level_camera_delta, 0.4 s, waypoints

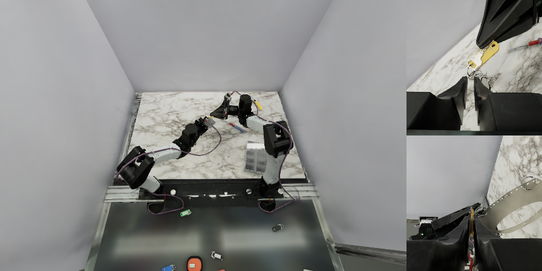R 57 744 571, -98 7 18, 10 98 16, 3. L -1 759 535, 44 11 89, 77 46 -44, 9. Camera 952, 0 87 50, 100 0 0

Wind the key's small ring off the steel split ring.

R500500500500500500497 L500499501500500500499
